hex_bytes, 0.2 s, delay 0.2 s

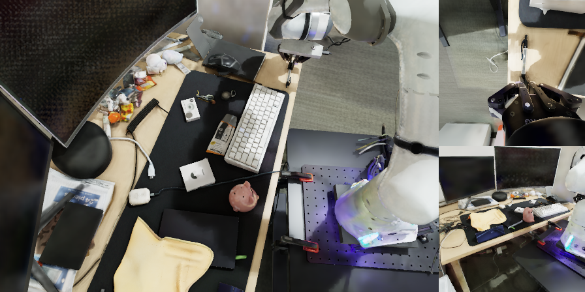R 279 826 777, 0 100 0, -97 0 25, 10. Camera 839, 0 89 46, 100 0 0

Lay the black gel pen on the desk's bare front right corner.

7F38027F77F77FC7FEF89
